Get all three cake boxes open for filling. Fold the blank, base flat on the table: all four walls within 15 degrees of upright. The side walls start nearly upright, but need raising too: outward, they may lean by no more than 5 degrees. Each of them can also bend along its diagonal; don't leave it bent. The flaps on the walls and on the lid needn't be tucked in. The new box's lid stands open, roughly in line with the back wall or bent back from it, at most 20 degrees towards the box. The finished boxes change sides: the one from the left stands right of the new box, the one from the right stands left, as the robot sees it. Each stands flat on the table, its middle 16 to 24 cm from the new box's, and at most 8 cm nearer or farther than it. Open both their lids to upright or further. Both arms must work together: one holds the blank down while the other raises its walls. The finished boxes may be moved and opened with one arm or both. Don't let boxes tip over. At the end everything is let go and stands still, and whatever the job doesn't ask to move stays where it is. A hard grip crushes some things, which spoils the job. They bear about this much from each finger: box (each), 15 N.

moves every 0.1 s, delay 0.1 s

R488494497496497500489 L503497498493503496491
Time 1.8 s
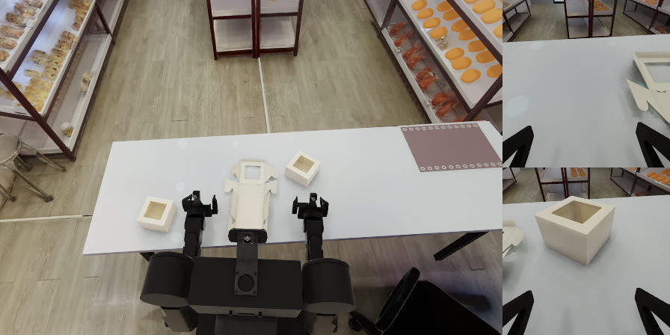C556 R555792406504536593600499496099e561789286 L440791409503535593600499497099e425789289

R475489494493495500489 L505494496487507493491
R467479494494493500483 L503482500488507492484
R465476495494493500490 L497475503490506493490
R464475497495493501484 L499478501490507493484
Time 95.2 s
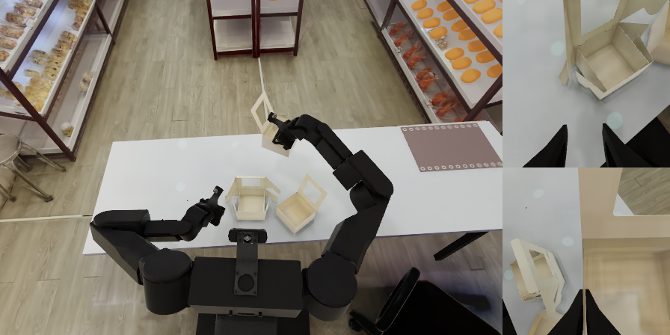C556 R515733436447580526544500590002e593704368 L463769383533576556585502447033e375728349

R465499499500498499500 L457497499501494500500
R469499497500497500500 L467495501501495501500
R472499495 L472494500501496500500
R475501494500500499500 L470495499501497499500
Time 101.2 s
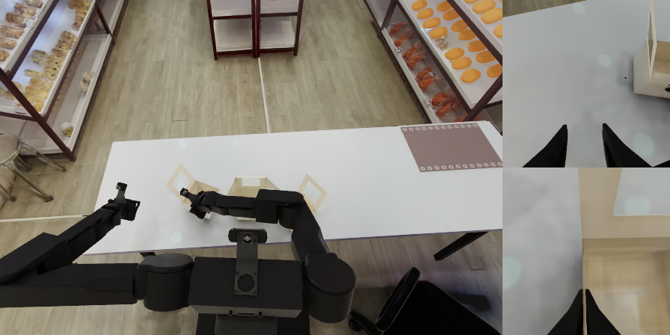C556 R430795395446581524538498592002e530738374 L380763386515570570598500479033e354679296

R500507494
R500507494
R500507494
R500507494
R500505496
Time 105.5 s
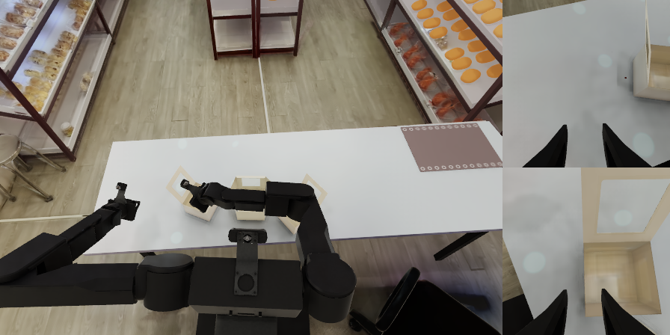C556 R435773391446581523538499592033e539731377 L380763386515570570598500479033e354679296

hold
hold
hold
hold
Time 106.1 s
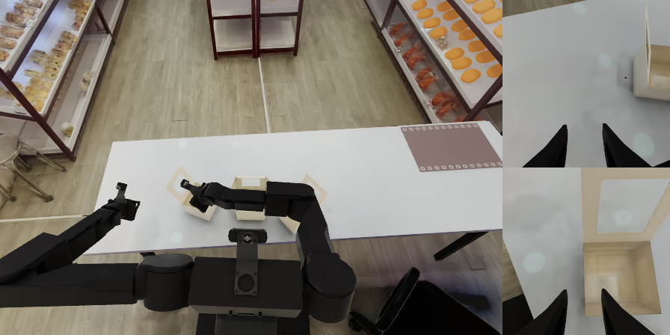C556 R435773391446581523538499592033e539731377 L380763386515570570598500479033e354679296

done
